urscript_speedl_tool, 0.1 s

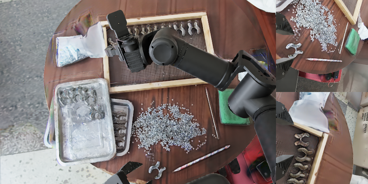R -64 939 471, -24 83 50, 90 0 44, 70. L 17 954 16, 61 70 37, 53 -1 -85, 54. Camera 1031, 0 96 30, 100 0 0

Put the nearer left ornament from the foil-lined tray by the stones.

speedl(in_tool([0.000, 0.000, 0.000, 0.00, 0.00, 0.00]), a=5) # right
rq_move(89) # right
speedl(in_tool([-0.002, 0.007, 0.013, 0.01, -0.03, 0.00]), a=5) # left
rq_move(89) # left
